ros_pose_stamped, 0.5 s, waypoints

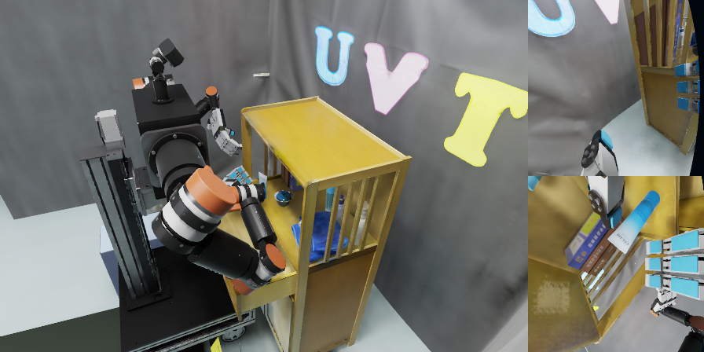R 321 0 272, 90 39 20, 40 -92 0, 64, tips -100 -55 142, -116 -136 144, -88 -150 140, -61 -168 137. L 380 477 257, 93 0 -38, 0 -100 0, 144, tips -105 36 147, -157 205 127, -127 221 126, -94 234 127. Camera -69 -1056 1076, 31 76 -56, 93 -38 0
right_pose: {position: {x: 0.3213, y: 0.0001, z: 0.2724}, orientation: {x: -0.620, y: -0.127, z: -0.758, w: 0.158}}
right_gripper: {position: 0.0642}
right_thumb: {thumb_x: -0.0995, thumb_y: -0.0554, thumb_z: 0.1418}
right_index: {index_x: -0.1161, index_y: -0.1358, index_z: 0.1438}
right_middle: {middle_x: -0.0876, middle_y: -0.1502, middle_z: 0.1403}
right_ring: {ring_x: -0.0613, ring_y: -0.1675, ring_z: 0.1375}
left_pose: {position: {x: 0.3799, y: 0.4768, z: 0.2572}, orientation: {x: -0.830, y: 0.003, z: -0.557, w: 0.001}}
left_gripper: {position: 0.1442}
left_thumb: {thumb_x: -0.1045, thumb_y: 0.0356, thumb_z: 0.1471}
left_index: {index_x: -0.1570, index_y: 0.2047, index_z: 0.1270}
left_middle: {middle_x: -0.1268, middle_y: 0.2215, middle_z: 0.1262}
left_ring: {ring_x: -0.0943, ring_y: 0.2340, ring_z: 0.1272}

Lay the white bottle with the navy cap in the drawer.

right_pose: {position: {x: 0.3138, y: -0.0222, z: 0.2879}, orientation: {x: -0.406, y: -0.193, z: -0.877, w: 0.168}}
right_gripper: {position: 0.0672}
right_thumb: {thumb_x: -0.1004, thumb_y: -0.0554, thumb_z: 0.1418}
right_index: {index_x: -0.1163, index_y: -0.1360, index_z: 0.1438}
right_middle: {middle_x: -0.0878, middle_y: -0.1505, middle_z: 0.1403}
right_ring: {ring_x: -0.0610, ring_y: -0.1670, ring_z: 0.1374}
left_gripper: {position: 0.1445}
left_thumb: {thumb_x: -0.1045, thumb_y: 0.0354, thumb_z: 0.1471}
left_ring: {ring_x: -0.0947, ring_y: 0.2346, ring_z: 0.1268}
